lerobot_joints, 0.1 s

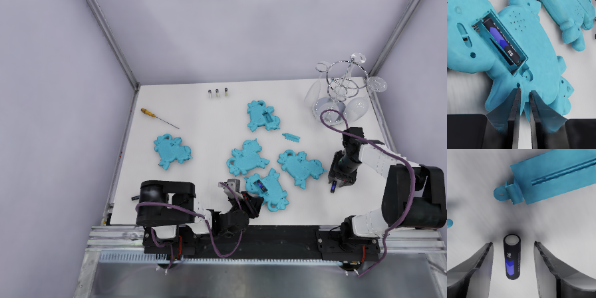R joints -3 85 43 -40 3 20, 218 -307 18, 11 -5 -99, -38 -92 0, 35. L joints -86 97 15 56 -50 -65, 136 -10 46, 81 -52 -29, -21 -71 67, 8. Camera -152 50 934, 48 8 -87, 4 -100 -6
{"right_j1.pos": -2.8, "right_j2.pos": 84.9, "right_j3.pos": 42.6, "right_j4.pos": -39.9, "right_j5.pos": 2.7, "right_j6.pos": 20.2, "right_grip.pos": 40, "left_j1.pos": -85.7, "left_j2.pos": 96.6, "left_j3.pos": 14.5, "left_j4.pos": 55.9, "left_j5.pos": -50.0, "left_j6.pos": -64.5, "left_grip.pos": 9}

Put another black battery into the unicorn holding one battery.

{"right_j1.pos": -3.2, "right_j2.pos": 85.2, "right_j3.pos": 42.6, "right_j4.pos": -39.7, "right_j5.pos": 2.2, "right_j6.pos": 20.0, "right_grip.pos": 41, "left_j1.pos": -85.5, "left_j2.pos": 98.2, "left_j3.pos": 13.8, "left_j4.pos": 51.8, "left_j5.pos": -48.5, "left_j6.pos": -63.5, "left_grip.pos": 10}
